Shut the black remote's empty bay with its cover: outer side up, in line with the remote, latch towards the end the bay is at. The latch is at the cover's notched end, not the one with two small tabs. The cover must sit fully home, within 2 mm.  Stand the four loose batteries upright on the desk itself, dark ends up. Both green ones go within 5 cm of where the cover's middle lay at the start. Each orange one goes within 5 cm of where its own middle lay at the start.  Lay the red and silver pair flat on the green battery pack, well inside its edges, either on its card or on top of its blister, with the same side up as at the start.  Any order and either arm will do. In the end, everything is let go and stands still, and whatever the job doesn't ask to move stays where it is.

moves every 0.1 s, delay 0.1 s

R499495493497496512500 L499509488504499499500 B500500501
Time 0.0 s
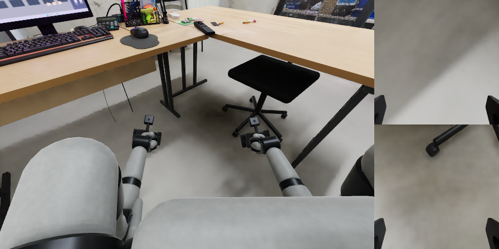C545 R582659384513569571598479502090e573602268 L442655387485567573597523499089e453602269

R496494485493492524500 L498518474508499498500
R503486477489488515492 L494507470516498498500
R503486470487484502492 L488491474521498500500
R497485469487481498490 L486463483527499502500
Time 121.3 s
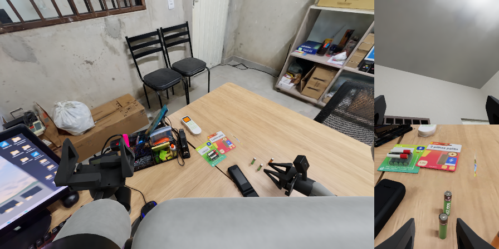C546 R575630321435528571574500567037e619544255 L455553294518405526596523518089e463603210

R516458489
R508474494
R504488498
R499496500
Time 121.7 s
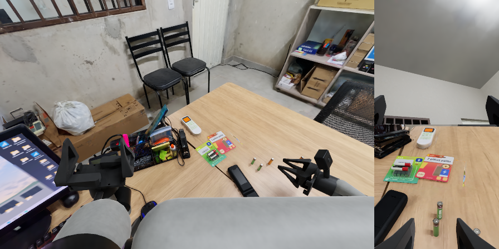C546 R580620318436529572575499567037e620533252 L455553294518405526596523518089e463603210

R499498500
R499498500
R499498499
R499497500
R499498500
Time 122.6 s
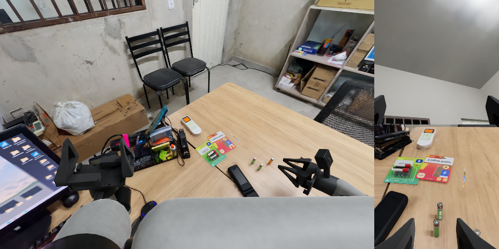C546 R579620318436529572575499567037e620533252 L455553294518405526596523518089e463603210

hold
hold
hold
hold
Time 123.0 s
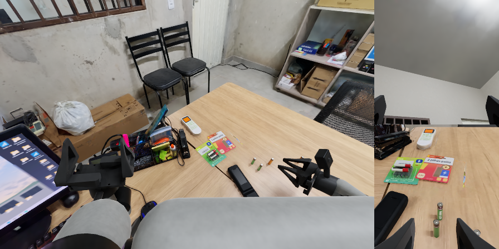C546 R579620318436529572575499567037e620533252 L455553294518405526596523518089e463603210

hold
hold
hold
hold
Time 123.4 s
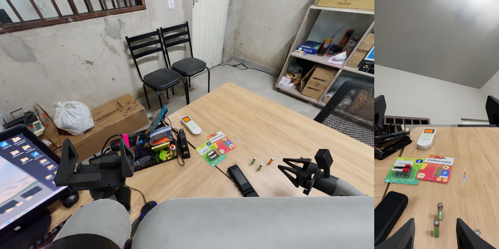C546 R579620318436529572575500567037e620533252 L455553294518405526596523518089e463603210

hold
hold
hold
hold
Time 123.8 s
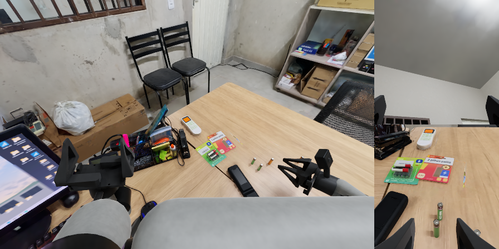C546 R579620318436529572575500567037e620533252 L455553294518405526596523518089e463603210

done
